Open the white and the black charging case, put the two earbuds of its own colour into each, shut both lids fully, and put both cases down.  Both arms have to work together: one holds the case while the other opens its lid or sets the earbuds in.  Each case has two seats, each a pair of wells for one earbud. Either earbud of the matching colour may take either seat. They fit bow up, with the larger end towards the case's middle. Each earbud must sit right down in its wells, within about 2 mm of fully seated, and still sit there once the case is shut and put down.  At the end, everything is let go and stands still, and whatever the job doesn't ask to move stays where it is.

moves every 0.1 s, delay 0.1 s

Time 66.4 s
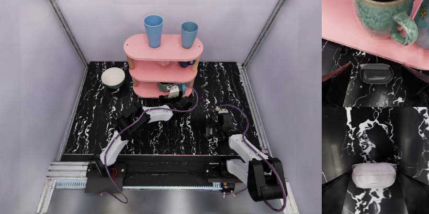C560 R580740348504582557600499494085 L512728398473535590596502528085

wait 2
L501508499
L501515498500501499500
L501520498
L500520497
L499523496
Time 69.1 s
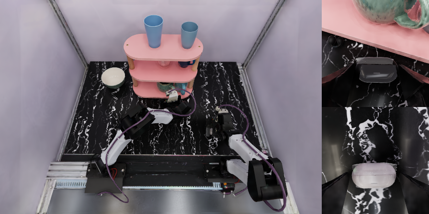C560 R580740348504582557600499494085 L512739398475535590596500527068

L499499500500501501460
L500499499499501501460
L500499499499501501460
R500490499 L498487498
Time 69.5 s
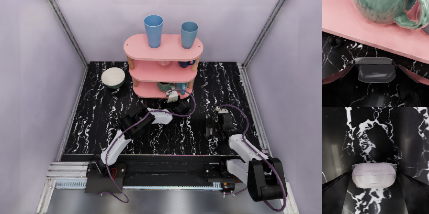C560 R580740348504582557600499494085 L512739398475535590596500527068

R500480499 L497475497
R500468499 L482471483499498501490
R500455505 L468469469500496501490
R499448513505499500500 L453470456502494500490
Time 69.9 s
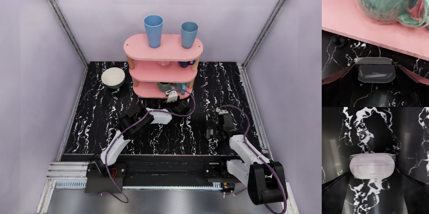C560 R580738343505586551600498494085 L507737394474537589596505526068

R498447516507499500500 L447473450504492498490
R499461514506499500500 L453480457505491497490
R499472512505499500500 L459487467506490497490
R499479513506499500500 L475496484507492497490
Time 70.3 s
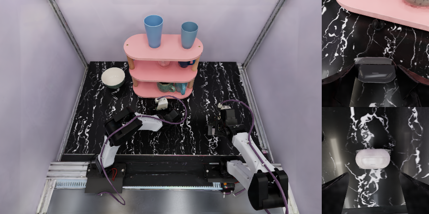C560 R580729344505586551600498494085 L495735380472539588596505528068

R499480516508499500500 L484505493506493498490
R498479519509499501500 L492504500507495498490
R498478521510499501500 L497501504507495498490
R498479520510499501500 L497503504507496499490
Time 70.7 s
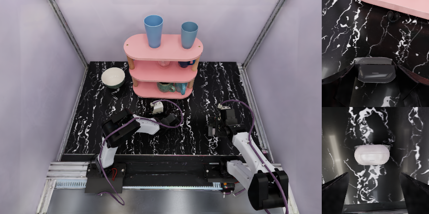C560 R580728344505586550600498494085 L490738376470540587595503531068

R499485515508500500500 L497504504506496500490
R499492510506500500500 L497501504506496500490
R499496506503500500500 L497499503505496500490
R500498504 L497499502505497501490
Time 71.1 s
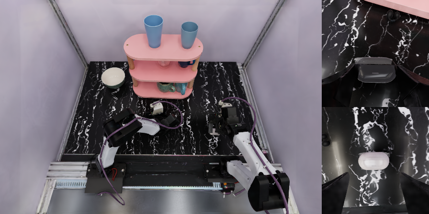C560 R580725347504583555600499494085 L490739377469538587595502532068

R500499503 L496499502504497501490
L496499502504497501490
L496499502504497501490
L496499501503497501490
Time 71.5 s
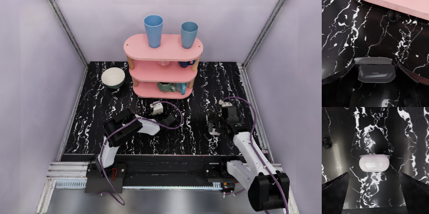C560 R580724348504582557600499494085 L490739377469537587594501533068

L497499501502498501490
L498499501
hold
hold
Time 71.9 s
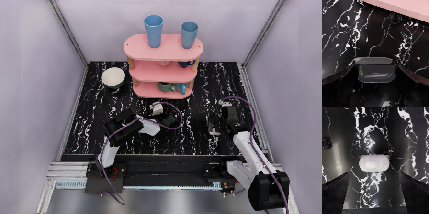C560 R580724348504583556600499494085 L490739377467535588594501535068

hold
hold
L500499500500500501519
L500499500500500501519
L500499500500500500518
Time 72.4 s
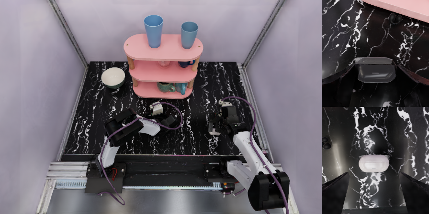C560 R580724348504583556600499494085 L489739377467535588594501535084

hold
hold
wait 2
L502499500496500498500
L501498500493500497500
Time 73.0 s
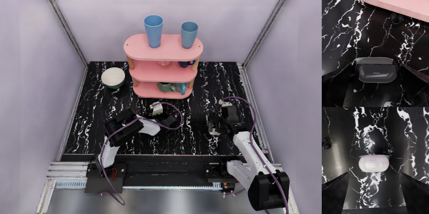C560 R580724348504583556600499494085 L489739377466535588594502535086

L502497500489501495500
L502497499487501494500
L500496499485501492500
L500495499484501491500
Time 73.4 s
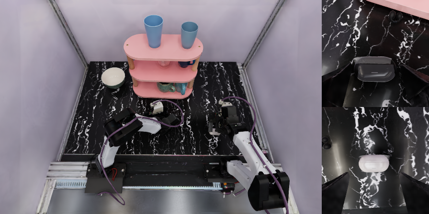C560 R580724348504583556600499494085 L490739377467542584594504535086

L501495498483501491500
L502495498483501490500
L503495498482501489500
L502496496481501489500
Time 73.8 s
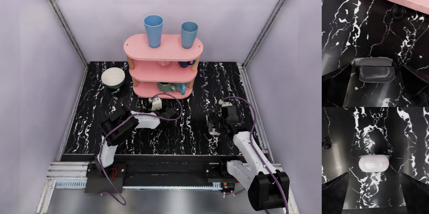C560 R580724348504583556600499494085 L489739377469556577594505534086

L503495496481500489500
L504495496481501488500
L504496495482501489500
L503497495482501489500
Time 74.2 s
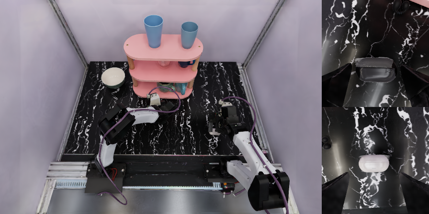C560 R580724348504583556600499494085 L489739377472570566594505535086

L503497495485501491500
L505498496488501491500
L504501495490502493500
L504503495491502494500
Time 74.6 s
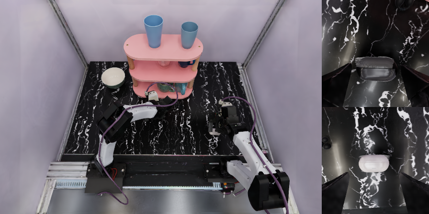C560 R580724348504583556600499494085 L489739377475578558593503535086

L503502497493502495500
L503501499495502495500
L503500500496502496500
L502500500497502497500
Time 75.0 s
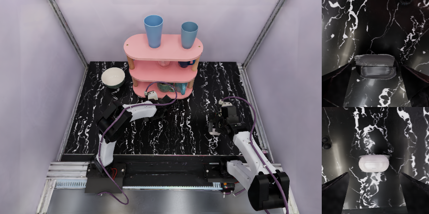C560 R580724348504583556600499494085 L489740376477581555594503535086

L502500500497502497500
L502499500498502498500
L502499501498501498500
L502499501
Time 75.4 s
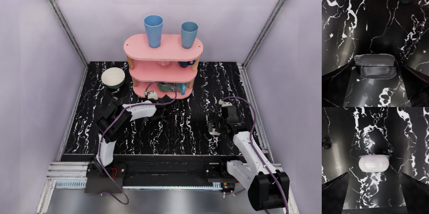C560 R580724348504583556600499494085 L490740376478582553594502535086

L502498501
hold
hold
hold
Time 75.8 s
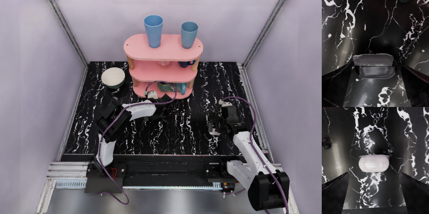C560 R580724348504583556600499494086 L490740376480583552594501534086

hold
hold
L500499500501500500460
L500500500501500500460
L500500500501500500460
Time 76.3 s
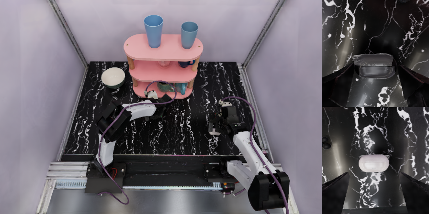C560 R580724348504583556600499494086 L490740376480583552594502534068

L500500500501500500460
L500500500501500500460
L500500500501500500460
L500484500
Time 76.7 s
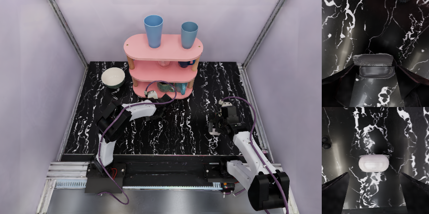C560 R580724348504583556600499494086 L490740376480583552594502534068

L500469500
R493487504502497501500 L502448496507504499490
R487473508504494502500 L506429494515509497490
R476449511507490504500 L509423486528518495490
R466432512509485506500 L510427479538524495490
